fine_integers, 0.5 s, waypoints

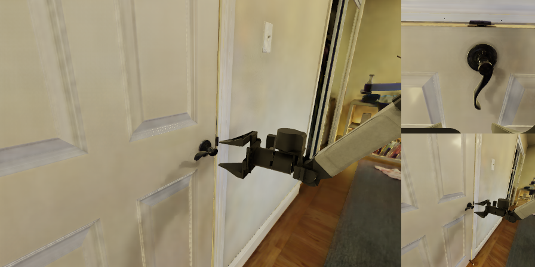R 654 72 150, 99 12 0, 1 -1 -100, 73. Camera 337 542 393, 63 -72 -30, -76 -66 0
65392,7207,14999,-12680,11096,-11265,7298

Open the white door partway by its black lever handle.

65694,7469,12799,-12853,11385,-10944,7299
